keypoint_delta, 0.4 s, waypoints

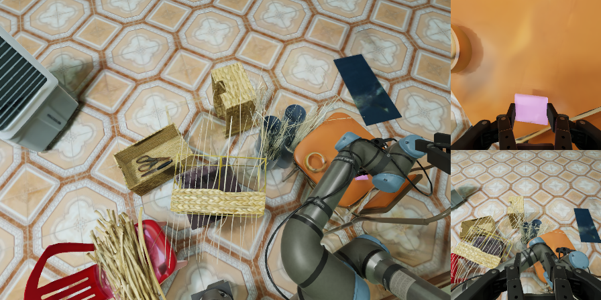R 395 420 173, -19 80 57, 95 0 31, 40. L 581 986 262, 0 100 0, 97 0 23, 52. Camera 1487, 0 94 35, 100 0 0

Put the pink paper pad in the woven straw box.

R500500500496500498505500501 L460445497462500492540501510
